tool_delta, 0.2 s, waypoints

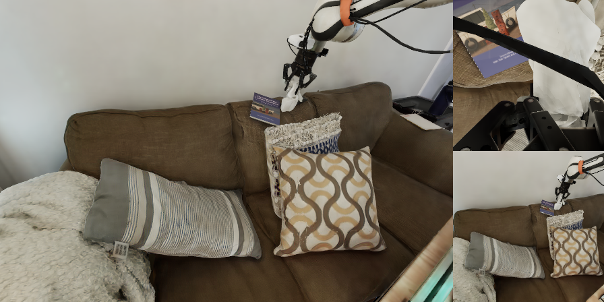R 293 269 873, -16 98 12, 83 20 -52, 41. Camera 947, 3 57 82, 100 -5 0

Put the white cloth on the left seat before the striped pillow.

R462500504501498485461
